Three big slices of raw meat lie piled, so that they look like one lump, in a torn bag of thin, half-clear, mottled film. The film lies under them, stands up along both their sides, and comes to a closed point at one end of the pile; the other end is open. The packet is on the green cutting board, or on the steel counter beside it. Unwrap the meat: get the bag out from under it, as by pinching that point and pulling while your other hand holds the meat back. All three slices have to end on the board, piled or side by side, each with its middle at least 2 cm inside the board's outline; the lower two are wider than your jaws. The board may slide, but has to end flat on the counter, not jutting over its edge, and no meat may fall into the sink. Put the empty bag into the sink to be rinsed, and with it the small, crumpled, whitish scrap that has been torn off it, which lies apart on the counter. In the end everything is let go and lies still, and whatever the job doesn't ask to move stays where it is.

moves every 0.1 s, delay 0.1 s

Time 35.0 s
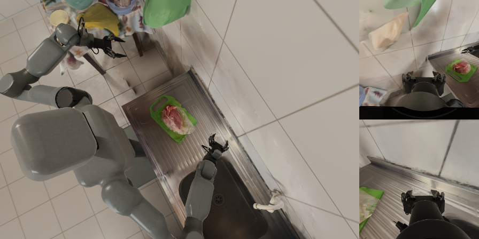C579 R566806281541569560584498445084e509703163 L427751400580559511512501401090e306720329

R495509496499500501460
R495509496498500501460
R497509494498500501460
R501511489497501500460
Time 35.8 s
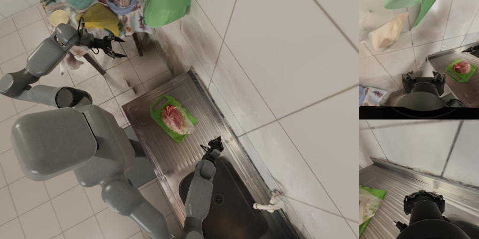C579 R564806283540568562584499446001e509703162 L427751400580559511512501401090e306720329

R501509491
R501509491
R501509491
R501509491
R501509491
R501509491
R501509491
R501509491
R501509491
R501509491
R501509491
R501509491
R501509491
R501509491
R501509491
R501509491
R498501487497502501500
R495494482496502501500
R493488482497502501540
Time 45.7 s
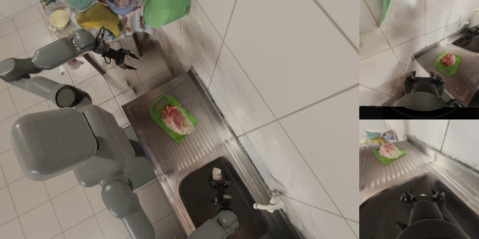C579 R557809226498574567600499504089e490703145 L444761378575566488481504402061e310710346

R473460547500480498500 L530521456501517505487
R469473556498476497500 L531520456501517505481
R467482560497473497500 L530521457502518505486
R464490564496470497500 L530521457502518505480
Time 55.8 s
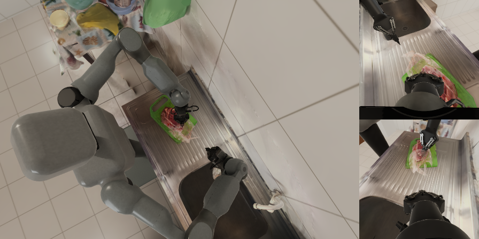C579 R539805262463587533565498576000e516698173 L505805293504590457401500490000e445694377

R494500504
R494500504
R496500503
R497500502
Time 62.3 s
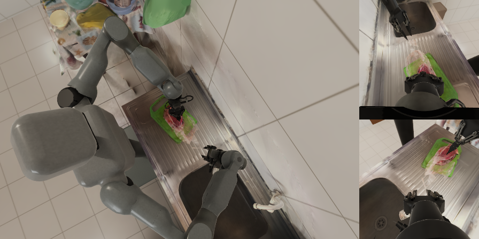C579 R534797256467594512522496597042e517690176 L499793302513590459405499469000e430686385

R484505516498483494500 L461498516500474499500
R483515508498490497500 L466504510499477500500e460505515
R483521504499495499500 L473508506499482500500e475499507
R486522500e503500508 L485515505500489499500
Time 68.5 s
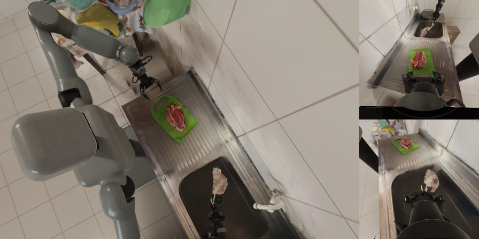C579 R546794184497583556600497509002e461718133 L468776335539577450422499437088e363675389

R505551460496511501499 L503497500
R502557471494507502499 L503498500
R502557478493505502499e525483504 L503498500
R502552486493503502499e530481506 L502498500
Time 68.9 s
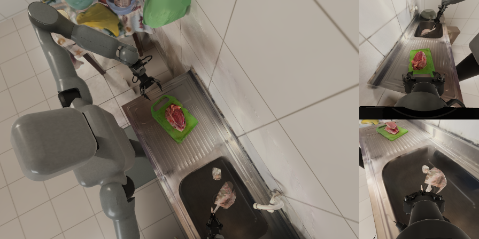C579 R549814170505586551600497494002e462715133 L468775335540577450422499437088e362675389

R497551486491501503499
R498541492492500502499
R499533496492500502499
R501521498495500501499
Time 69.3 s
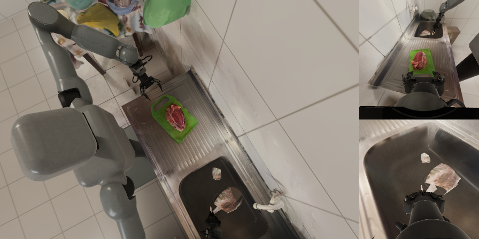C579 R549833166505590542600498492002e473709136 L468775335540577450422500437088e362675389

R500514498496500501499
R501507497498500500540
R500502499499500500540
R500501498499500500540
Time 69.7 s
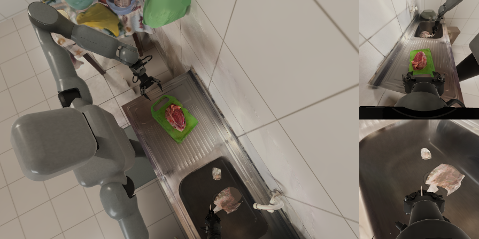C579 R550838166505592539600499492019e479707138 L468775335540577450422500437088e362675389

R500500499500500500522
R500500499500500500509
hold
hold
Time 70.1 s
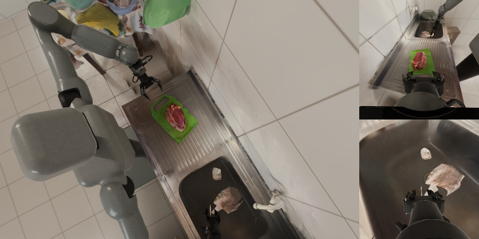C579 R550837166505592539600498492049e478707138 L468775335540577450422500437088e362675389

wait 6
R500495499
R500490498
R501477497
R502466496
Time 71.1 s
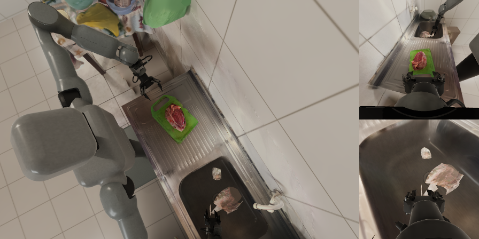C579 R549835164503593537600499493050e475708137 L468775335540577450422500437088e362675389

R504453497505502498506
R503446498508503498506
R504441499512505497521
R504438502515505496519
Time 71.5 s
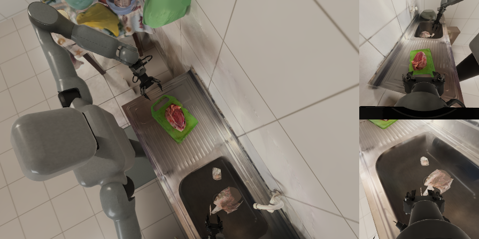C579 R549816163505590544600500491057e463713133 L468775335540577450422500437088e362675389

R504444503516506496530
R505450502515505497520e488494497
R503465501510503498512e494487497
R500480498505502499500
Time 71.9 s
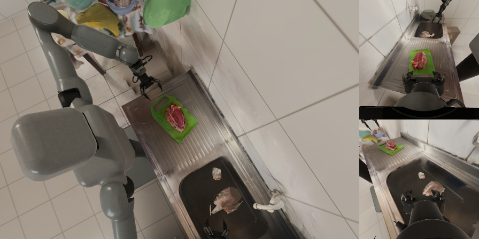C579 R551794165512578562599498483088e456715132 L468775335540577450422500437088e362675389

R498492500
R499498499
Re500496500
hold
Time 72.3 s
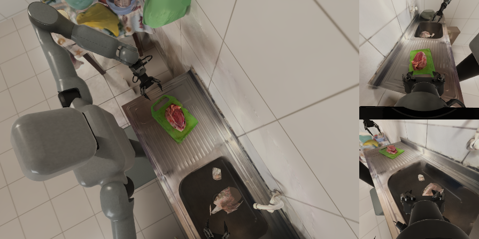C579 R551790165513576564598498482089e455713131 L468775335540577450422500437088e362675389

hold
hold
hold
hold
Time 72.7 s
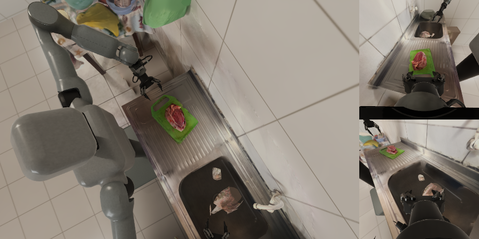C579 R551790165513576564598499482089e455712131 L468775335540577450422500437088e362675389

hold
hold
hold
hold
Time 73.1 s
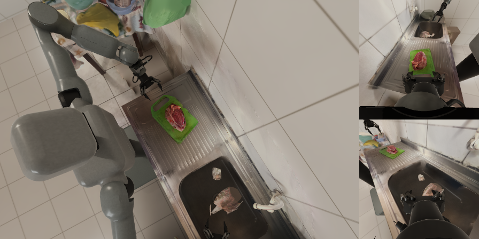C579 R551790165513576564598498482089e455712131 L468775335540577450422500437088e362675389

hold
hold
hold
hold
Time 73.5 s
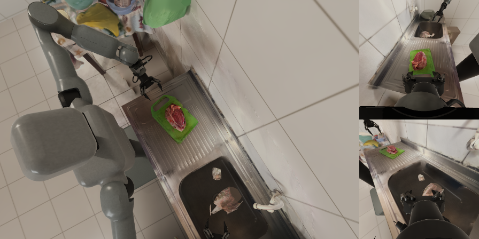C579 R551790165513576564598498482089e455712131 L468775335540577450422500437088e362675389

hold
hold
hold
hold
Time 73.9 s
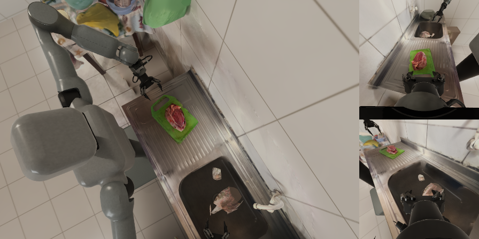C579 R551790165513576564598498482089e455712131 L468775335540577450422500437088e362675389

done
